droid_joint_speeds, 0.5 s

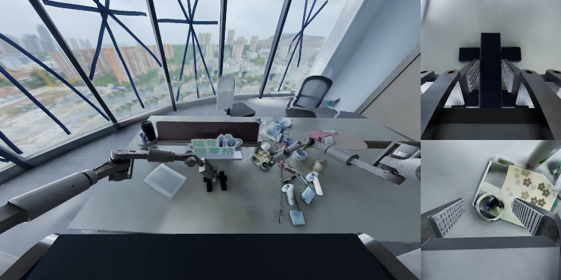R joints -66 52 63 -60 83 56 -53, 608 -442 60, 23 30 -93, 80 -60 0, 78. L joints 24 95 -6 -57 -81 35 19, 482 -54 53, 4 -52 -85, -100 -6 -1, 37. Torso joints 200. Base. Camera 58 -2 811, 73 0 -68, 0 -100 0

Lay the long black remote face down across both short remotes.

[0.00, 0.02, 0.00, 0.03, 0.00, -0.01, -0.03, 0.00, -0.01, 0.00, 0.04, 0.01, -0.02, -0.02, 0.00, 1.00, 0.000, 0.000, 0.000, 0.000]
